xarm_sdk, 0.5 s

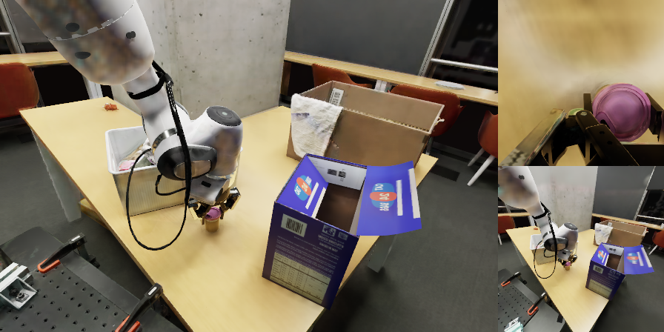R 601 -68 38, 13 22 -97, 85 -52 0, 51. Camera 170 -432 549, 74 44 -52, 54 -84 6
arm.set_servo_cartesian([600.8, -68.3, 38.0, 179.8, -14.7, 58.7])
arm.set_gripper_position(489)

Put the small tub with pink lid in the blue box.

arm.set_servo_cartesian([593.3, -76.0, 107.9, 179.8, -14.7, 58.3])
arm.set_gripper_position(95)
